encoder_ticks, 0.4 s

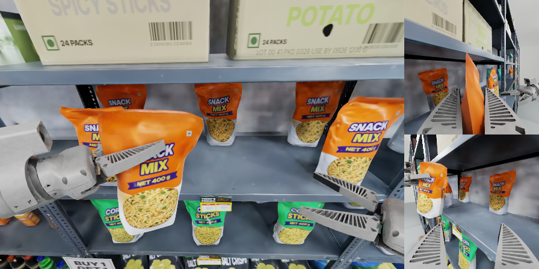R joints -128 -27 59 -142 57 2 54, 316 -227 111, 66 74 -14, 74 -67 0, 119. L joints 83 22 -56 -154 -63 41 -56, 352 130 240, 53 -85 7, -85 -53 0, 53. Base. Camera 57 24 420, 87 0 -50, -1 -100 -2
592,1736,2719,433,2693,2070,2659,119,2987,2295,1409,299,1333,2513,1413,53,0,0,2048

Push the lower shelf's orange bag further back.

592,1736,2719,433,2693,2070,2659,120,2915,2342,1561,341,1370,2494,1456,47,0,0,2048
